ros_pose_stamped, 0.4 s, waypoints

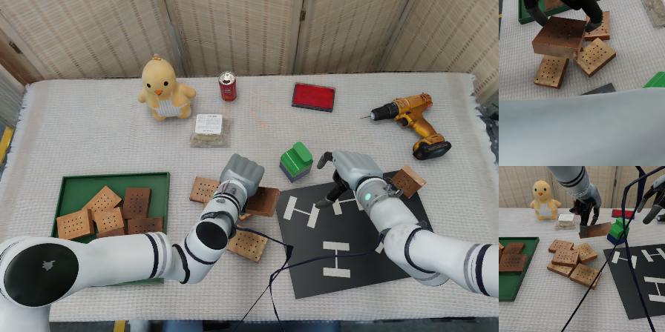R 463 -179 190, -1 69 -72, 96 -18 -19, 91, tips -23 73 143, -26 152 150, -37 81 95, -41 87 70, -53 92 57. L 457 -11 146, -22 -6 -97, 91 -36 -18, 64, tips -1 84 133, 13 139 149, 23 82 97, 37 84 82, 59 86 88. Camera 197 -27 902, 41 1 -91, -3 -100 -2
right_pose: {position: {x: 0.4633, y: -0.1790, z: 0.1900}, orientation: {x: -0.735, y: -0.565, z: -0.223, w: 0.301}}
right_gripper: {position: 0.0908}
right_thumb: {thumb_x: -0.0230, thumb_y: 0.0728, thumb_z: 0.1428}
right_index: {index_x: -0.0264, index_y: 0.1516, index_z: 0.1496}
right_middle: {middle_x: -0.0366, middle_y: 0.0810, middle_z: 0.0946}
right_ring: {ring_x: -0.0412, ring_y: 0.0869, ring_z: 0.0703}
right_little: {little_x: -0.0534, little_y: 0.0915, little_z: 0.0574}
left_pose: {position: {x: 0.4574, y: -0.0110, z: 0.1459}, orientation: {x: -0.817, y: -0.565, z: 0.109, w: 0.038}}
left_gripper: {position: 0.0641}
left_thumb: {thumb_x: -0.0006, thumb_y: 0.0837, thumb_z: 0.1332}
left_index: {index_x: 0.0134, index_y: 0.1395, index_z: 0.1486}
left_middle: {middle_x: 0.0227, middle_y: 0.0818, middle_z: 0.0969}
left_ring: {ring_x: 0.0370, ring_y: 0.0839, ring_z: 0.0820}
left_little: {little_x: 0.0592, little_y: 0.0855, little_z: 0.0876}

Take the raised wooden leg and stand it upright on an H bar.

right_pose: {position: {x: 0.4592, y: -0.1439, z: 0.1900}, orientation: {x: -0.746, y: -0.517, z: -0.247, w: 0.339}}
right_gripper: {position: 0.0961}
right_thumb: {thumb_x: -0.0230, thumb_y: 0.0732, thumb_z: 0.1426}
right_index: {index_x: -0.0266, index_y: 0.1512, index_z: 0.1496}
left_pose: {position: {x: 0.4684, y: -0.0473, z: 0.1539}, orientation: {x: -0.779, y: -0.605, z: 0.162, w: 0.027}}
left_gripper: {position: 0.0195}
left_index: {index_x: 0.0135, index_y: 0.1392, index_z: 0.1486}
